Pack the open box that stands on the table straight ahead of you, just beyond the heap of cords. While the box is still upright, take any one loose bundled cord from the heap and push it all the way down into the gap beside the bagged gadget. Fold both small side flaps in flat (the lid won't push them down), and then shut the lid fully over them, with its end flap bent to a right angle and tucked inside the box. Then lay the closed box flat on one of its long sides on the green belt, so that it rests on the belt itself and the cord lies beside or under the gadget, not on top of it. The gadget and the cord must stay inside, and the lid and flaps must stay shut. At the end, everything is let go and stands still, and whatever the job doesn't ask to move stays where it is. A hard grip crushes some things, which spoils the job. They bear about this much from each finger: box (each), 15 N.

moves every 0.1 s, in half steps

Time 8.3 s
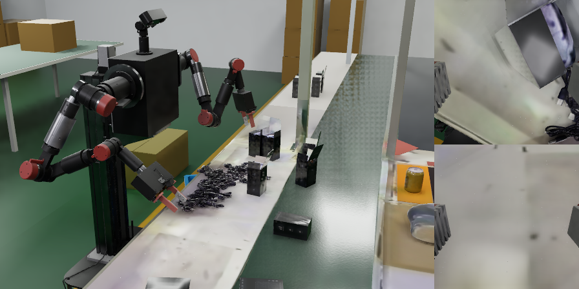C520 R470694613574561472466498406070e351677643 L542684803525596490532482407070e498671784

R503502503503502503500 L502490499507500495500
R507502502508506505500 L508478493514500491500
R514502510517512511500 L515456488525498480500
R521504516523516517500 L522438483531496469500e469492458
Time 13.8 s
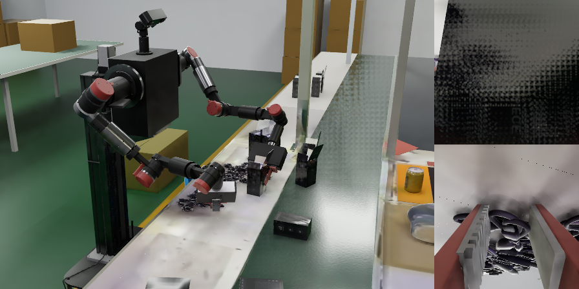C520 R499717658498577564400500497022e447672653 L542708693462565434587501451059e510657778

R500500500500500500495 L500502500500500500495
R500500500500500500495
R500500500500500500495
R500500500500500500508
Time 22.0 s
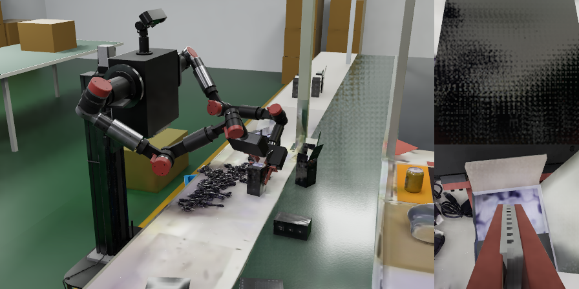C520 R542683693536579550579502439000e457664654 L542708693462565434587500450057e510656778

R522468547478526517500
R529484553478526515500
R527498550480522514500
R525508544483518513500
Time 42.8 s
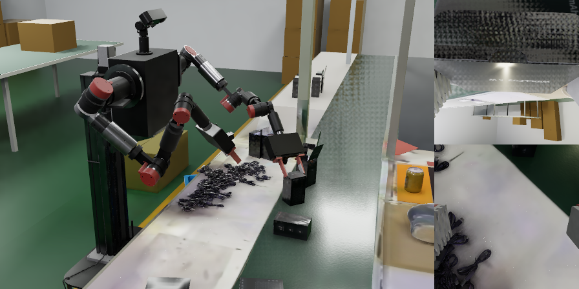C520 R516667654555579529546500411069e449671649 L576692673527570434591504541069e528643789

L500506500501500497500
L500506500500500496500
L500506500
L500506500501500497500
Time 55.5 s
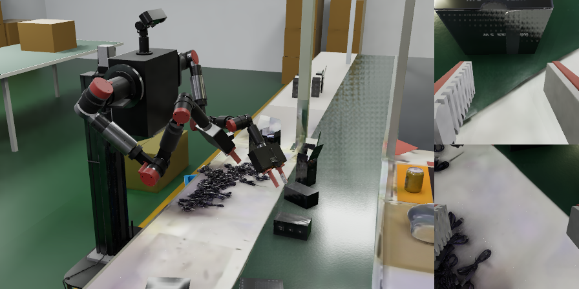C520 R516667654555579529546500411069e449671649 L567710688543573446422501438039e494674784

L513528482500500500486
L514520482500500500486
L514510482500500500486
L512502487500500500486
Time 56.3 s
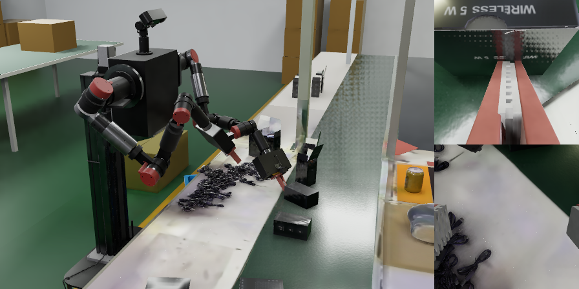C520 R516667654555579529546500411069e449671649 L571714684543573447422501438000e497670781

hold
L494496507500500500508
L489492515500500500508
L486478525500500500525
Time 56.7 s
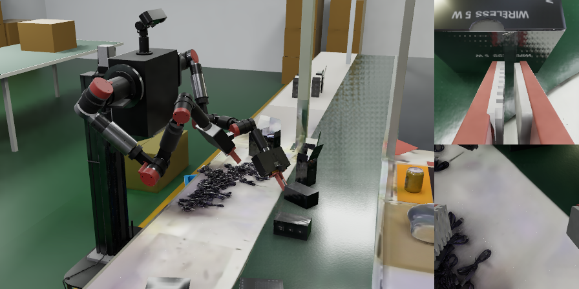C520 R516667654555579529546500411069e449671649 L570711685543572446422501438010e496671782

L482466532500500500522
L486454531500500500540
L490448530500500500529
L492458524500500500532
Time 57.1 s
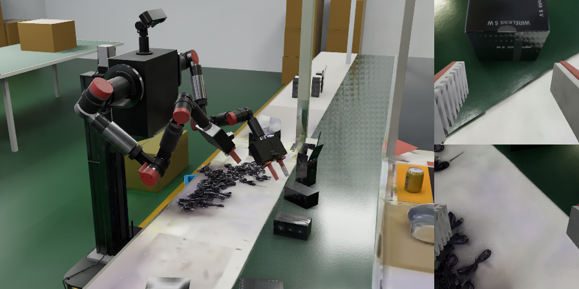C520 R516667654555579529546500411069e449671649 L567702691544572446422501437049e495674784

L494470517500500500520
L497486508500500500508
L501496502
hold
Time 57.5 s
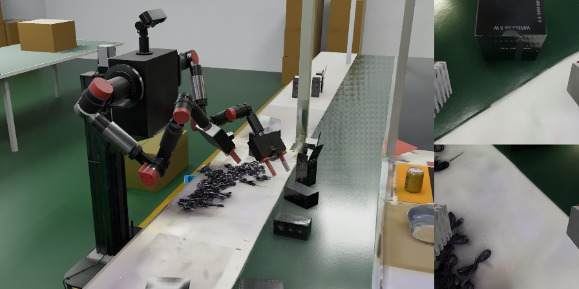C520 R516667654555579529546500411069e449671649 L566698693544572446422500437069e495674785

hold
hold
hold
hold
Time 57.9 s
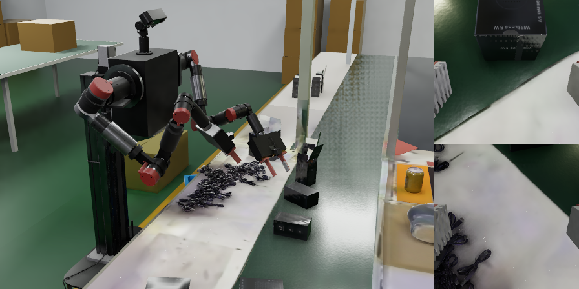C520 R516667654555579529546500411069e449671649 L566698693544572446422500437069e495674785

hold
hold
hold
hold
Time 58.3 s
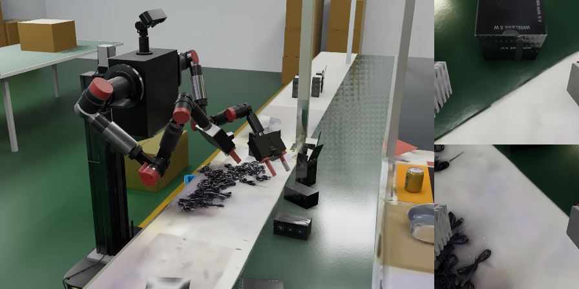C520 R516667654555579529546500411069e449671649 L566698693544572446422500437069e495674785

hold
hold
hold
hold
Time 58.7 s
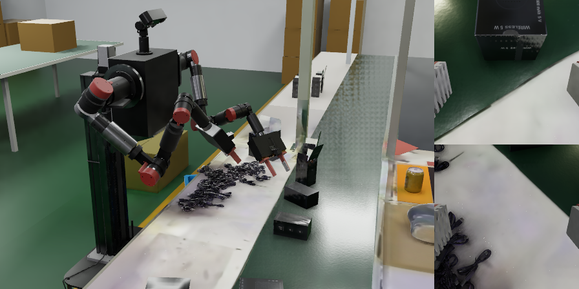C520 R516667654555579529546500411069e449671649 L566698693544572446422500437069e495674785

done
